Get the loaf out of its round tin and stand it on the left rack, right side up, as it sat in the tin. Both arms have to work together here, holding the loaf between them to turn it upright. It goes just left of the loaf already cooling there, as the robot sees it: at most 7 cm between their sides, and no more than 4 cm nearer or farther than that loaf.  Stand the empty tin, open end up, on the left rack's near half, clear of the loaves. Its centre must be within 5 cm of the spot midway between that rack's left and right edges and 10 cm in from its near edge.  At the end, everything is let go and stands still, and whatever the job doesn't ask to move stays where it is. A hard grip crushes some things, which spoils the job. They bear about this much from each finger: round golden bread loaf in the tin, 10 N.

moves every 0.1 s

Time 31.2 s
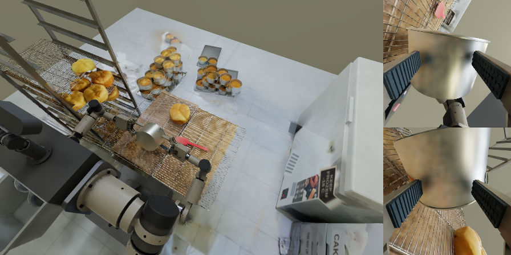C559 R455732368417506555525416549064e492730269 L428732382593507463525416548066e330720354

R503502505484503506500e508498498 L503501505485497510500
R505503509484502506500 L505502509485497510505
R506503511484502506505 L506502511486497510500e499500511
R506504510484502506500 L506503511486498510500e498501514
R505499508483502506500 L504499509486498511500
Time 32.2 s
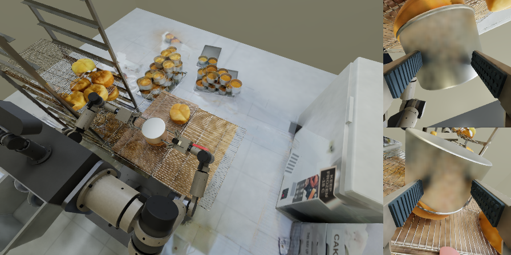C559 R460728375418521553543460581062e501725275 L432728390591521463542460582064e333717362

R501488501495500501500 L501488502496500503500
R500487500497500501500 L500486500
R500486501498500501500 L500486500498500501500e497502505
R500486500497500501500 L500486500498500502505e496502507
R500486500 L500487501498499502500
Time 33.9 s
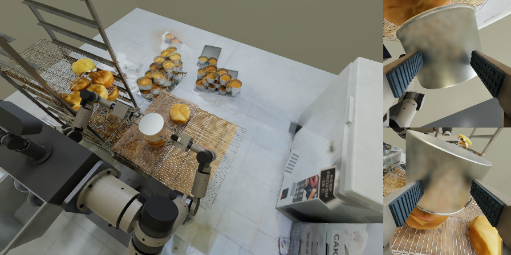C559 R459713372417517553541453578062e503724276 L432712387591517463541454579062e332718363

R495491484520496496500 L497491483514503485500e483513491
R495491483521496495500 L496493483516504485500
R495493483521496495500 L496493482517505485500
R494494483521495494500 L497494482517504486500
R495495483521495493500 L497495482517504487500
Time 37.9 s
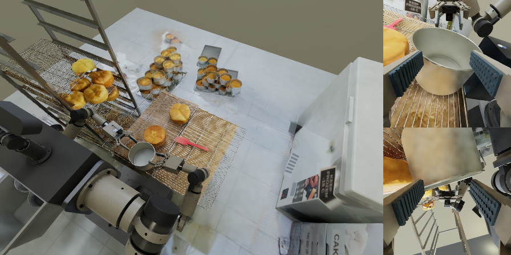C559 R447729338413533535455471416059e490731260 L419728356581533451458474413061e310730361

L515494542508495494500e519493501
L517493552510495493500e526489502
L515494553511495492500e528487501
L512497546509496493500e527487500
L509498534507498495500e524486501
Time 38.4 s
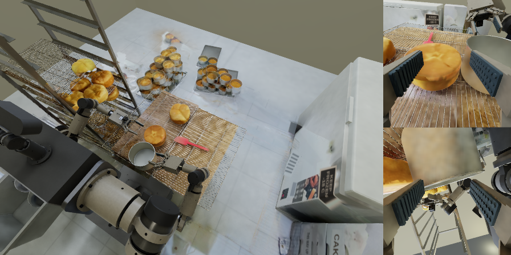C559 R447729338413533535455471416059e490731260 L426726382588531464463495407061e322725362

L507499522505500496500e519489501
L505499512503500497500e512493501
L502499504e504498500
hold
hold
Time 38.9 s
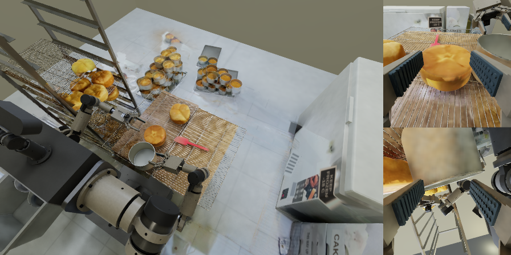C559 R447729338413533535455471416059e490731260 L427726386589529465464500407061e327722362

hold
hold
R504499498500500500516 L500500500500500500516
R508499496500500500516 L500500500500500500516
R504511497504500495511 L500500500500500500511
R499522498508501491500
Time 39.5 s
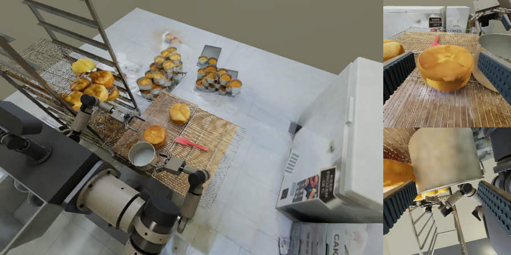C559 R449732337415536537453478414074e489732257 L427726386589529465464500407076e327722362

R495524498508501491500 Le494503506
R493524498508500490500 Le493503507
R492524499509500490500
R490523500508500491500
R490512502504500496500
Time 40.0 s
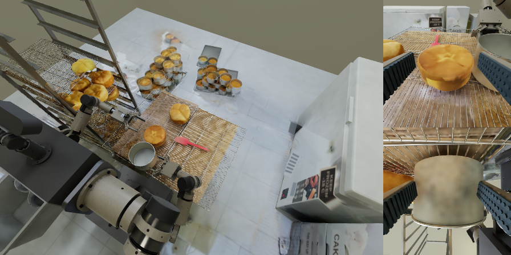C559 R445744337422544544450500413074e481733249 L427726386589529465464500407076e325723363

R491502503
R492500504
R491500505
R490499505 Le494502506
R489499506 Le494502506
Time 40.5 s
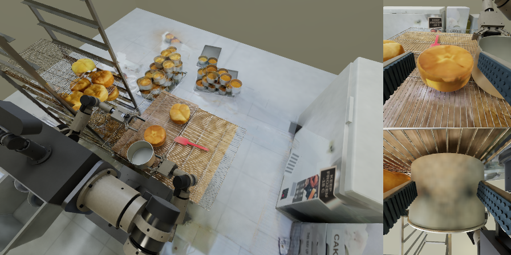C559 R440745340422544545450500413074e478733250 L427726386589529465464500407076e324723364

R487499507
R486499508
R486500508
R487500507
R486499507
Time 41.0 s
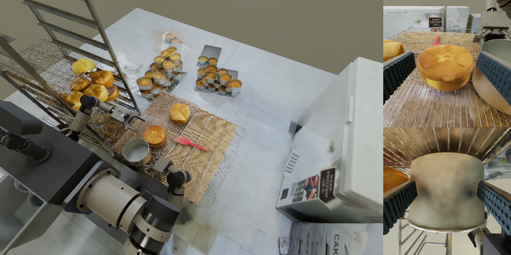C559 R433744344422544545450500413074e474733253 L427726386589529465464500407076e324724364

R486500508
R487500507
R488499506
R490500505
R492500505 Le496501505
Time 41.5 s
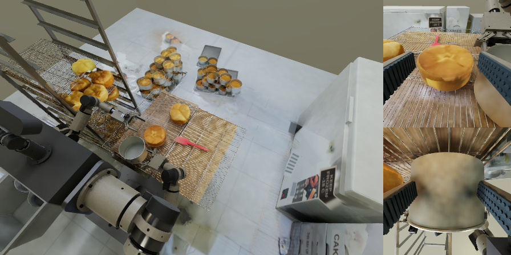C559 R427744347422544545450500413074e470733255 L427726386589529465464500407076e323724364

R494500503 Le496501505
R496500502
R498500501
hold
hold
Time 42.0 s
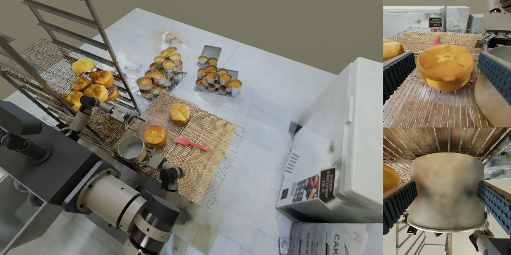C559 R425744348422544545450500413074e469733255 L427726386589529465464500407076e323724365

hold
hold
hold
R508498497500499500500 L500503500
R516497494 L500506500
R526495494500499499500 L500509500
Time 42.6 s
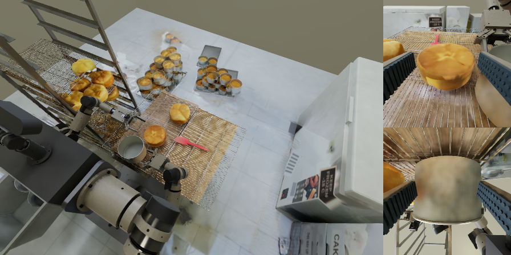C559 R430743346421544543452500412074e474733256 L427728386589529465464500407076e322724365

R533494494500498499500 L500511501
R539494500500497500500 L500513501
R542495506501497501500 L500514500
R539497516502498502500 L500514500
R536499523502498503500 L500514500
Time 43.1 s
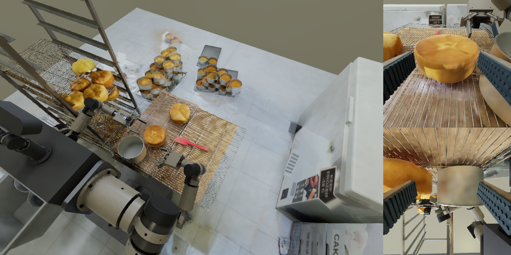C559 R450741350418541540456500410074e490730265 L428735387589529465464500407076e320725364

R529501530502497504500 L501514500
R522502536503497504500 L501514501
R514503537502497505500 L500514501
R508504536502497505500 L500513500
R504503530502498504500 L500510500
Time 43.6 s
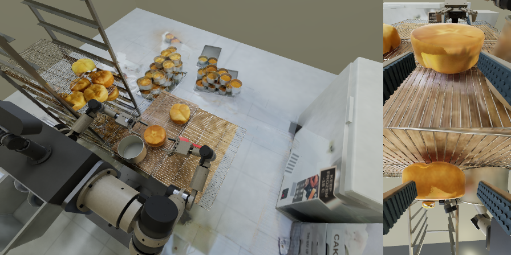C559 R459743368413532536462500408074e499723283 L428742387589529465464500407076e320726364

R501503525501498503500 L500508500
R499502517 L500506500
R499500511501499501500 L500504500
R500501506 L500502500
hold
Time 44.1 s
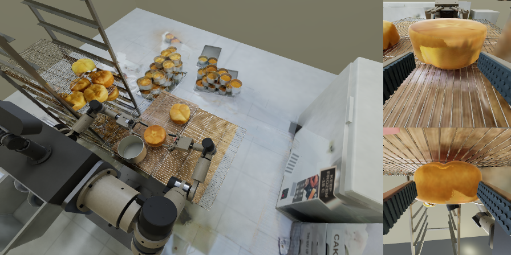C559 R458744375411529535463500407074e500718291 L428744387589529465464500407076e319726364

hold
hold
R496499501 L502501498
R492500502 L505501497
R493501502 L506500497
R494500502 L506499497
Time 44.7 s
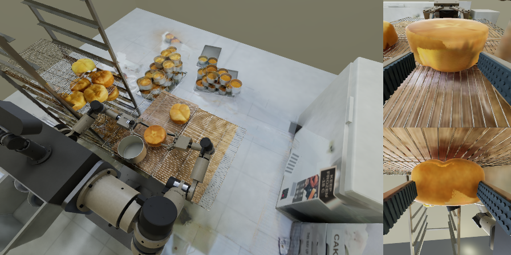C559 R456744376411529535463500407074e499719291 L430744386589529465464500407076e320725364

R495500501 L505499498
R497500501 L503500499
L502500499499501500495
R499500500 L501500499500501500495
R499501500500500500495 L501500500500500500495
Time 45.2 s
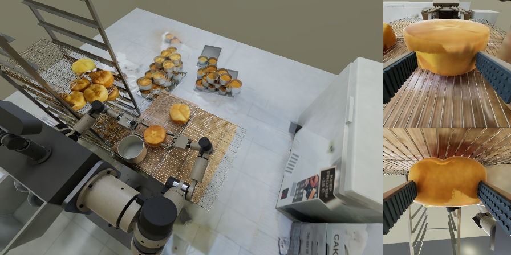C559 R455744376411529535463500407074e498719291 L431744386589529464463500407072e321725364

R499501500500500500495 L500500500500500500495
R500500500500500500495 L500500500500500500495
R500500500500500500495 L500500500500500500495
R500500500500500500495 L500500500500500500495
R500500500500500500495 L500500500500500500495
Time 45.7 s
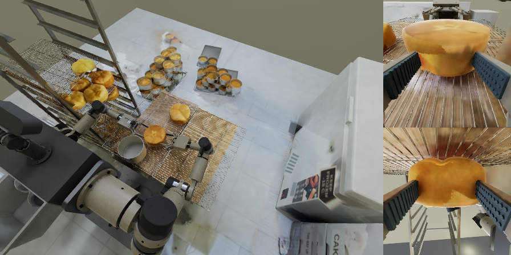C559 R454744376411529535463500407069e498719291 L431744386589529465463500407065e321725364

R500500500500500500495
R500500500500500500495
R500500500500500500495
R500500500500500500507
L500500500500500500495
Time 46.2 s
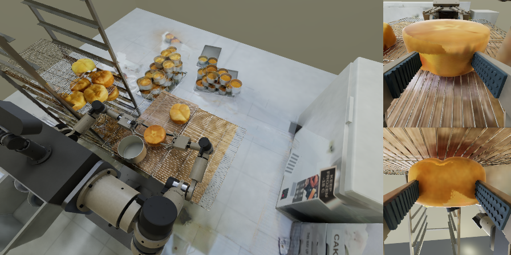C559 R454744376411529535464500407068e498719291 L431744386589529465463500407064e321725365

L500500500500500500507
hold
hold
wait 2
R499495500494501505500 L500494500492500501500
R499489499488502511500 L500489499484501501500
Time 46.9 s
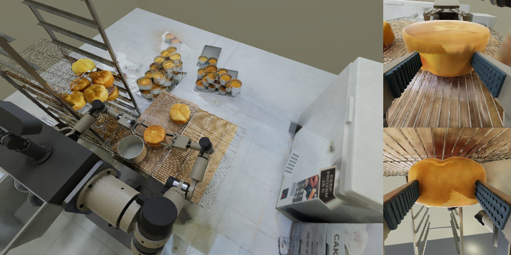C559 R454743376410527534463492408068e498718292 L431743385588527462463491408063e322724366

R499487499487502512500 L501487500482501500500
R499488500487503512500 L501487501482500501500
R500488500488503512500 L501488502483500502500
R500487500487503512500 L502488501483500502500
R500487501487504512500 L502487502482499502500
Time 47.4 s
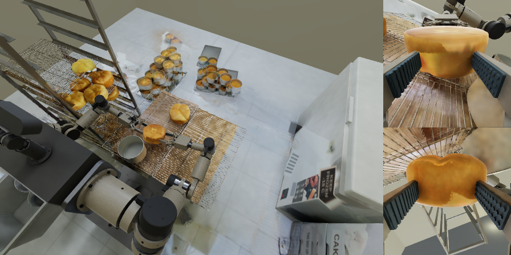C559 R454736376407514534463460416067e499718293 L432736386588514455463459416063e325721370

R500488501487504512500 L501487502482498502500
R500489501486503512500 L501488502483497503500
R501491502486503511500 L502490501483497503500
R501493502486503511500 L502493501483497503500
R500496501486503511500 L501496501483497504500
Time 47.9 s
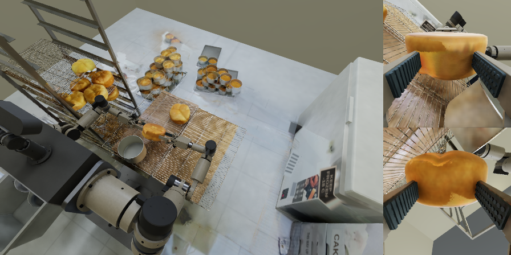C559 R454731377407504537470432433067e498719291 L432731387590504456470432433063e326721369

R500498501486503510500 L501498500483496504500
R501499502486503510500 L501499500483495504500
R501500502486503510500 L500500501483496505500
R501500501485503509500 L500500501483496505500
R501500501485503509500 L501500501483495505500
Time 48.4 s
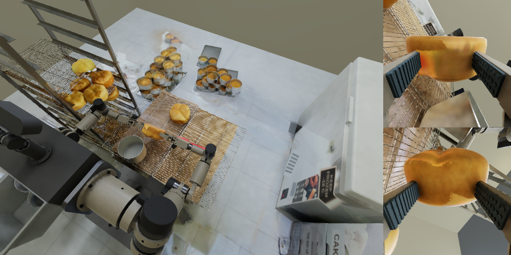C559 R454730378410498543482411458067e497721288 L433730387593498464482411457063e326722362

R501500502485503509500 L500500501483495505500
R501500502485502508500 L500500501484495506500e494505486
R501501501485502508500 L500500501484495506500e494505485
R501500501485503508500 L500501500484495506500
R501500501485503507500 L500500500483495506500
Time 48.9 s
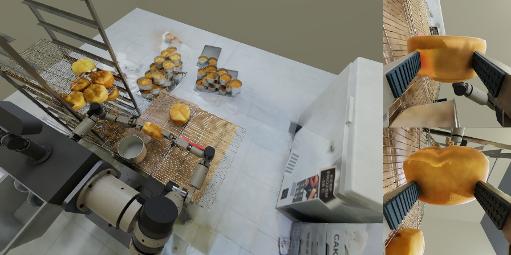C559 R455730379412498548495401487067e496723285 L433730388597499474495401487062e324724354

R501501501484504507500 L500500500483496506500
R501501500484504507500 L500500500484496507500
R500501500484503506500 L500501500484495507500e494504489
R500502500484503506500 L500501500484495507500e492505491
R500503499484504506500 L500503500484497507500
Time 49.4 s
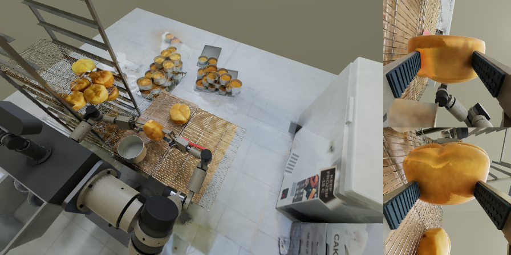C559 R455731379416504554507402519067e494726280 L433731388598504482508402519062e323725347

R501504500483504506500 L500504500484497507500
R500505500483504506500 L500504500485496508500
R500505500484504505500 L500504500485496508500
R500505499484503505500 L500504500484496508500e495503499
R500505499483503505500 L500505500484497509500e493505502
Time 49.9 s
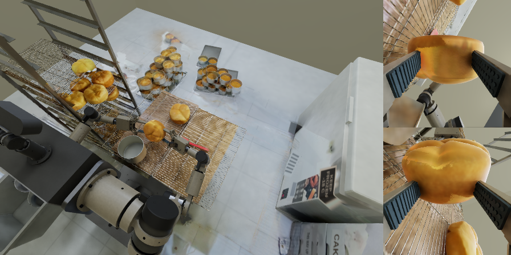C559 R456733379419514557519415549067e494727276 L433734389598515486519415549062e324724344

R500506500483503504500 L500506500485497509500
R501506500483503504500 L500505500486497509500
R500505500483503505500 L500505500485497509500
R500505500483502504500 L500505501485497509500e499502509
R500506500483502504500e511494505 L500505500485498509500e496504513
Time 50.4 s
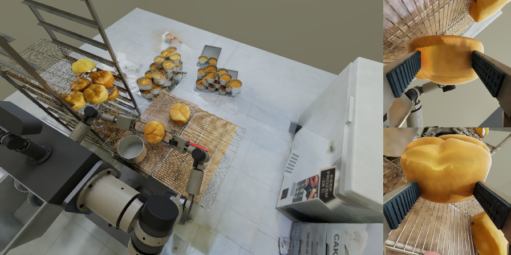C559 R456737379421527554529438573067e496726277 L432737389595527485529438573062e326724346

R500506500483502504500 L500507500486498509500
R501507499484502503500 L500507501486498509500
R501507500485501503500 L500506501487499508500
R500505500490501502500 L501503501492499505500e497502513
R500503501492501502500 L501502501493499505500e494504514
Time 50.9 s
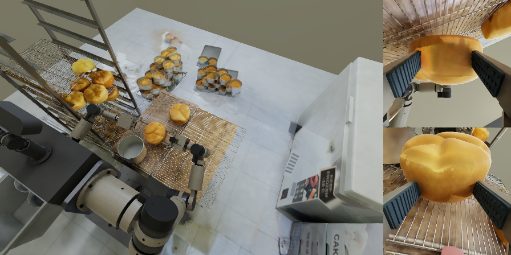C559 R456741379421537548534461586066e500723281 L432740389591537480534461586062e327723351

R500505500490501503500 L499506501491499506500
R500504500490501502500 L500505500491499505500
R500503500493500501500 L500503500494500504500
R500502500494500501500 L500502501495500504500e497501511
R500503500493500502500 L500502501494499504500e496502512
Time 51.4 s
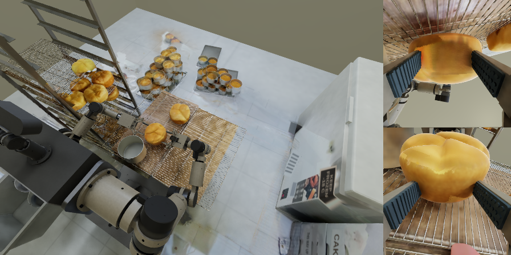C559 R456743379420542543536476590066e502720285 L432743389588542476536477590062e328722357

R500503501494500502500 L500503501495499503500
R500502501494500501500 L500503500495500503500
R500502500494500501500 L500503500495500503500
R500502500496500501500 L500502501496500502500
Le495502508
